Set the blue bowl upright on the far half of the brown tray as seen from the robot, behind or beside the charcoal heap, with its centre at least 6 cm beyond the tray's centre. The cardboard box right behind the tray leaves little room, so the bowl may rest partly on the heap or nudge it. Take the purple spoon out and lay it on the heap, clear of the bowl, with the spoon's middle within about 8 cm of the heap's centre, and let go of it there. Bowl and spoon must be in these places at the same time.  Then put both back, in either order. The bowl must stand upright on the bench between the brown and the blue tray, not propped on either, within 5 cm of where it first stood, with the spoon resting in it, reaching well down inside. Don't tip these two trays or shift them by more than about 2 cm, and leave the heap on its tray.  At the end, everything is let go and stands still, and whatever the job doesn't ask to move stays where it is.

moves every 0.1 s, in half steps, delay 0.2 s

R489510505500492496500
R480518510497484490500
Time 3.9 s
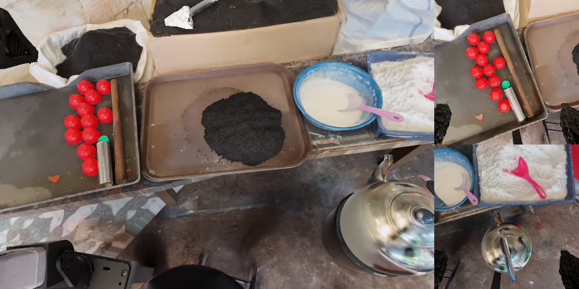C564 R601563291510587547598499481094 L424564315506587548599500486094

R465530519497474481493
R457530526500464473493
R456530528505460469491
R460526531507460465494
R461524535509460464492
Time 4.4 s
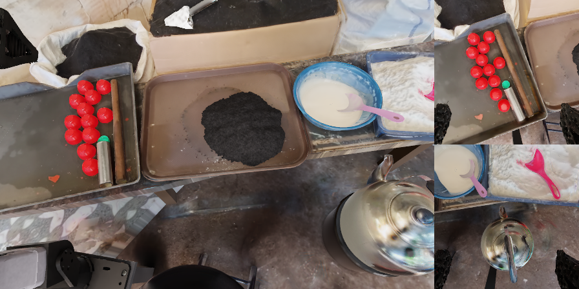C564 R592573293508590542600492498086 L424564315506587548599500486094

R462522536509458464495
R462524536509458464492
R460524537509458464495
R460524537509458464492
R459524540509458464495
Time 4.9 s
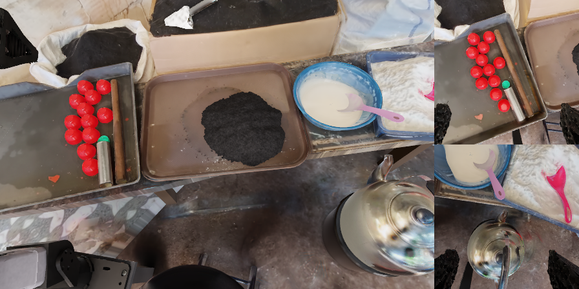C564 R582582298511589543593476527073 L424564315506587548599500486094

R460528542507458465492
R459534544506458466495
R458540545503458465492
R457540543503458465495
R454538543504456467492
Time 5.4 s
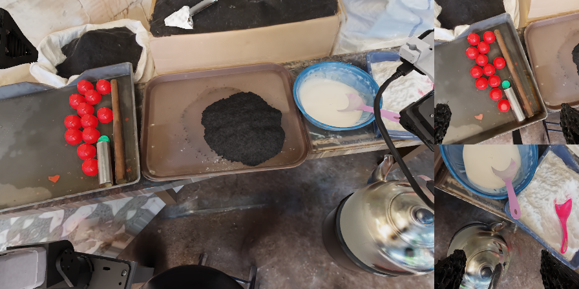C564 R572591303514587547577461551062 L424564315506587548599500486094

R454538543504456467495
R454538543504456467492
R456536542505458469495
R469524533506468475500
R475518530505474478495
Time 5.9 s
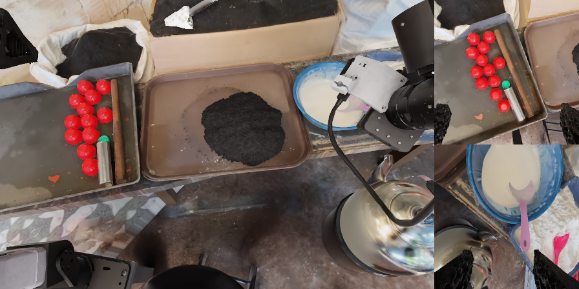C564 R563599308515586549554452569051 L424564315506587548599500486094

R477516527506476479495
R478518524504478480500
R481516520503480483500
R486512516502484486500
R487512515503486487500
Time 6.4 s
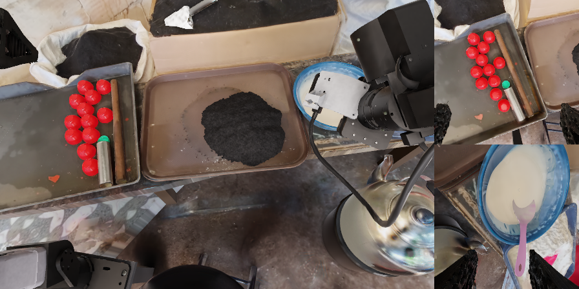C564 R557604312516584552536446577045 L424564315506587548599500486094

R486512513503488487500
R486512513503488487500
R486514512501488488500
R489512510501490488500
R493508508502492490500
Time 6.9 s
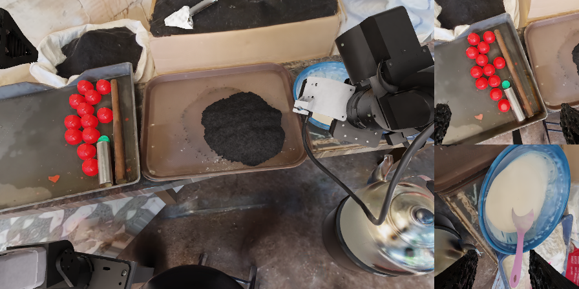C564 R555606314516583553528445579045 L424564315506587548599500486094

R496504506503494492500
R498502505502496495500
R500504504502498495500
R500502504
R499504503
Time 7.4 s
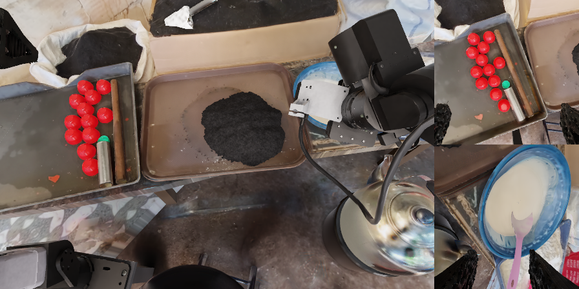C564 R554607315516583553525444579045 L424564315506587548599500486094

hold
hold
hold
hold
hold
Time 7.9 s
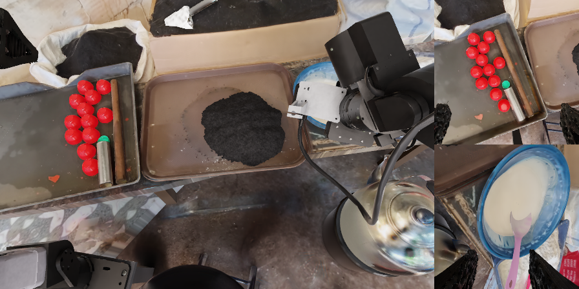C564 R554607315518582554523443579045 L424564315506587548599500486094

R502528504494500501500
R504556507488500503500
R504576509485500505500
R504572509484500508500
R504556513489500510500
R503540514492500511500
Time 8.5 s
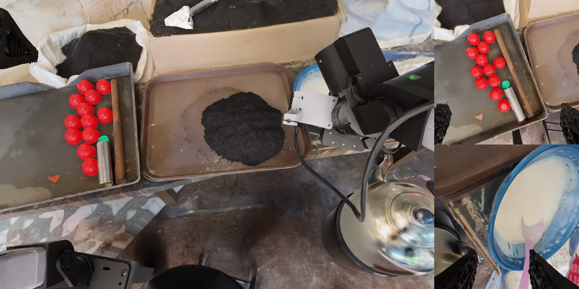C564 R554618315519586548521449583045 L424564315506587548599500486094

R501534511494500510500
R503528510495500509500
R504524509497500508500
R505520511497500508500
R505520511496500506500
